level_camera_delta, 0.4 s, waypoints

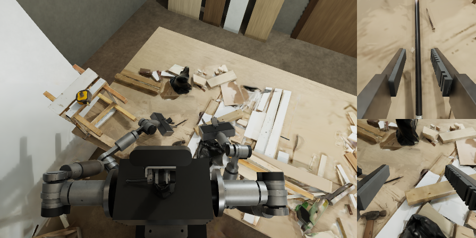R 173 1020 575, -15 58 80, 99 1 17, 60. L -17 1285 679, 56 75 35, 54 0 -84, 27. Camera 1314, 1 87 49, 100 -1 0

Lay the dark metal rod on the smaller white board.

R497500500500500500499 L502514502500500500501
